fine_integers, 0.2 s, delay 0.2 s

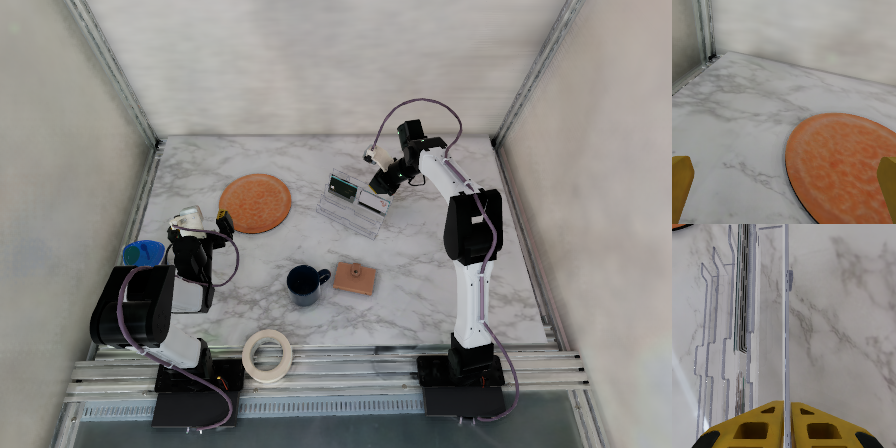R 487 -123 103, 19 54 -82, 85 -51 -14, 2. L 370 330 128, 97 15 -17, 18 -97 14, 93. Camera -160 16 970, 51 -3 -86, -2 -100 2
48698,-12307,10269,-23442,-12571,-6261,249,36991,33038,12807,-23690,-3595,-20228,9300

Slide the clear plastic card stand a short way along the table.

48456,-8811,10730,-23461,-12546,-6278,0,36994,33041,12821,-23684,-3595,-20233,9300
